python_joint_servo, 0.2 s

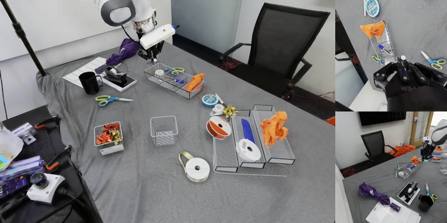R joints 2 23 -4 -112 17 147 -102, 670 -5 199, 22 12 -97, -97 9 -21, 14. Camera 261 -711 615, 41 62 -67, 81 -59 -5
arm.servo_j([0.029, 0.401, -0.064, -1.960, 0.301, 2.564, -1.778])
arm.gripper.move(0.014)

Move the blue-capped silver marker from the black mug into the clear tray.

arm.servo_j([-0.055, 0.514, -0.012, -1.809, 0.379, 2.527, -1.909])
arm.gripper.move(0.000)
